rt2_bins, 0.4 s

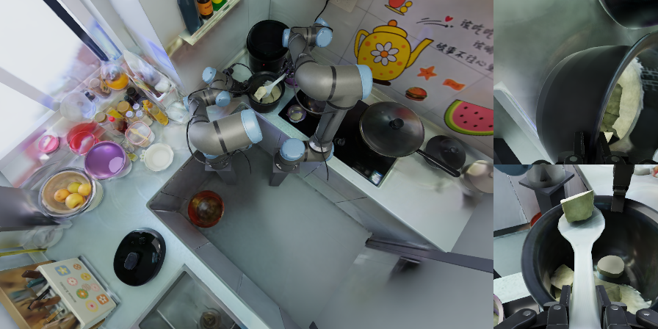R 445 -163 197, -48 57 -67, 80 59 -7, 26. L 382 37 141, 24 -60 -77, 29 -71 64, 14. Camera -352 -19 1207, 26 4 -97, 4 -100 -3

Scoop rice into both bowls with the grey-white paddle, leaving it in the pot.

0 135 85 136 128 128 89 255 128 128 128 128 128 128 255
